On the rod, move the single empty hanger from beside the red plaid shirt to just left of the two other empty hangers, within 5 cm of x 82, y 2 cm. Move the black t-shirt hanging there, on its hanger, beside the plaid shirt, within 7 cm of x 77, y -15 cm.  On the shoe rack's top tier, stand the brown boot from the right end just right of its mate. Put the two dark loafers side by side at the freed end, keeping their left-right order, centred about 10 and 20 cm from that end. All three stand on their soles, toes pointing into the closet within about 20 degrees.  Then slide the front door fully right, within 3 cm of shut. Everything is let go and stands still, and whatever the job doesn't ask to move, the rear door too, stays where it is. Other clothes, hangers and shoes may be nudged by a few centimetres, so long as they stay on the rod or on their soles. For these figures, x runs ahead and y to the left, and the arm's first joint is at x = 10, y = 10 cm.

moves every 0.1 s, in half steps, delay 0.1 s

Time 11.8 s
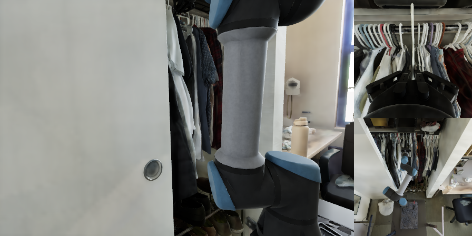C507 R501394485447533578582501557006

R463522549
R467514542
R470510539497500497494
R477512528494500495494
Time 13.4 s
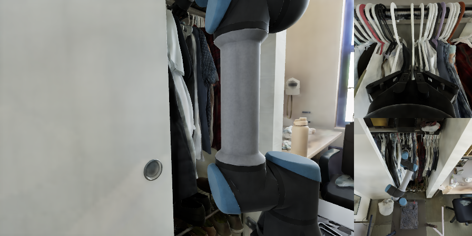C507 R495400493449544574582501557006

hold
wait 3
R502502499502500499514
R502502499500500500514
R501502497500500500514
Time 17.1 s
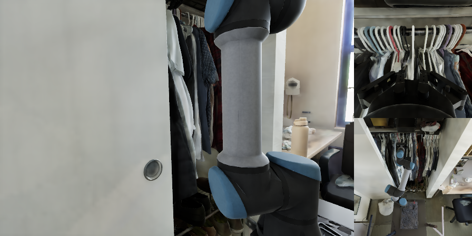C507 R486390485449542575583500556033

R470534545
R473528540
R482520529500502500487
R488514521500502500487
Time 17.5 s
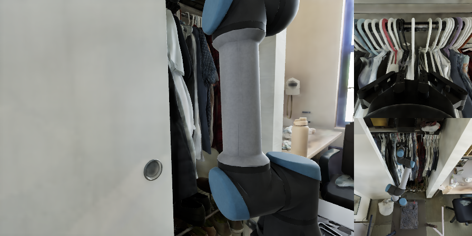C507 R483394490449542575583500556033

R493508513500502500467
R496506508500502500467
R497504505500500500478
R499502503500500500481
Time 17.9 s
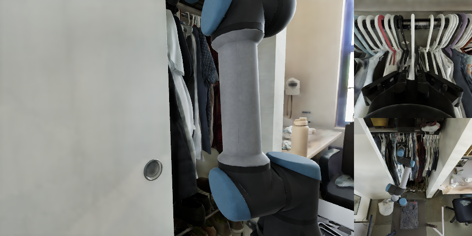C507 R482395492450542575583500556008

R499492503500500500492
R500484500500500500495
R500474500500500500495
R501468497
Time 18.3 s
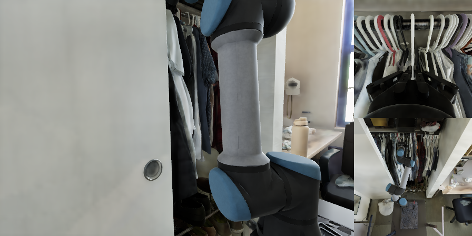C507 R482394492450542575583500555005

R501472497
R501480497
R501488497
R501492497
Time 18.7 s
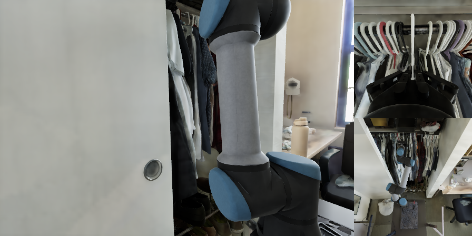C507 R482391492450542575583500555005

R501496497
R501496497
R501498497
hold
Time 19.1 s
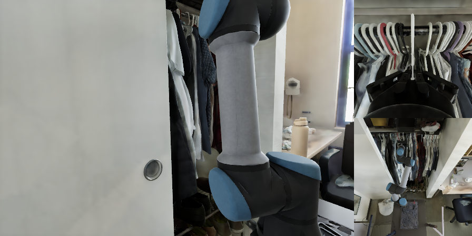C507 R482391492450542575583500555005

hold
hold
hold
hold
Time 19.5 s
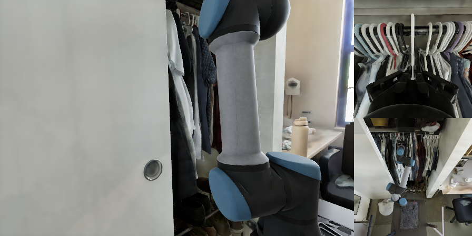C507 R482391492450542575583500556005

hold
hold
hold
hold
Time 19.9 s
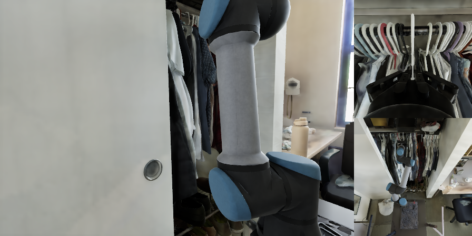C507 R482391492450542575583500556005

R507498489
R513498481
R521496466
R528494456
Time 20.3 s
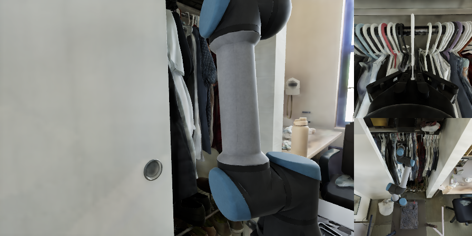C507 R483391491450542575583500556005

R540492439
R548490426
R562492410
R572496394
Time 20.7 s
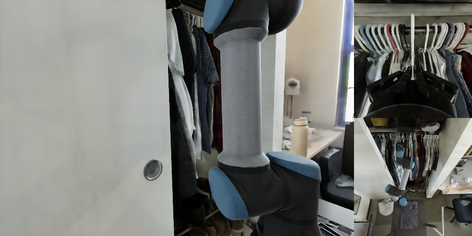C507 R487390484450542575583500556005

R589502370
R604508350500502500496
R608514328500508500496
R608518314500512500496
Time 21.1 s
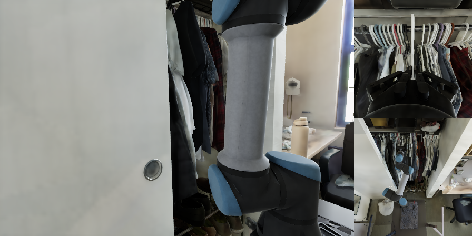C507 R497389470450542576583500555005

R593522299500522500496
R580524291500530500496
R567526291500538500496
R557526292500542500496
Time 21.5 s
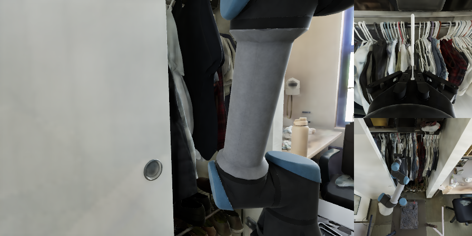C507 R510391443457542580588500547004

R548524311500542500496
R543522329500540500496
R538518352501536502496
R535514370501534502496
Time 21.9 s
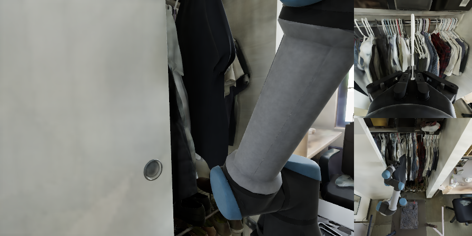C507 R515394420472542586595499531004

R533510379501532502496
R531510384501532502496
R537510390502534499496
R543508395502538499496
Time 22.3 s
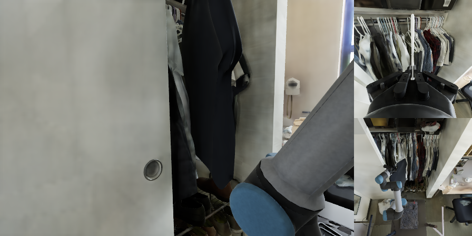C507 R519397405484543589598501518004

R554506412504540499496
R563504428506542498496
R581502464506546498496
R595500496506548498496
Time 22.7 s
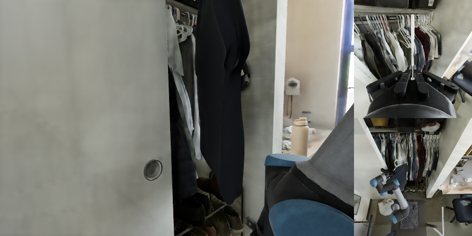C507 R526398396498544590600500502004

R602500533504546499496
R603500562502542499496
R596500587502534499496
R586500603502526499496
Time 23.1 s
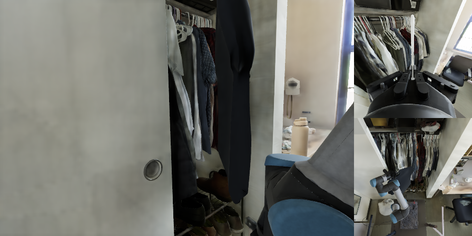C507 R539399399517543589598500481004

R567498620502514499496
R550496633504506499496
R526492643503492497496
R506490649503480497496
